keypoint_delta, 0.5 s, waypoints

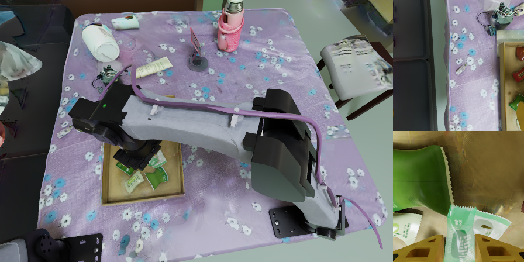R -107 513 158, 1 100 1, 55 -1 83, 19. L -364 240 201, -5 87 49, 99 0 11, 93. Camera 559, 5 90 42, 100 -5 0

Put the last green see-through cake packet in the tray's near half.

R502507504496500486512499507 L500500500
